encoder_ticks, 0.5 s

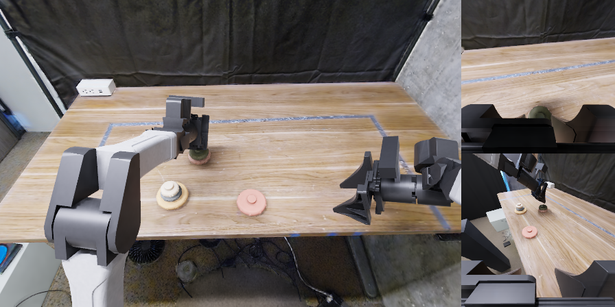R joints -17 87 56 -38 -59 -65, 327 -223 121, 44 76 -48, 87 -50 0, 74. L joints -10 126 93 -2 0 0, 578 147 78, 81 -14 -57, -17 -98 -1, 55. Camera 15 49 626, 68 -2 -73, -4 -100 -1
1849,3043,2689,1621,1376,1305,74,1933,3476,3101,2029,2045,2049,55

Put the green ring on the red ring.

1849,3043,2689,1621,1376,1305,74,1927,3502,3070,2089,2040,2046,55
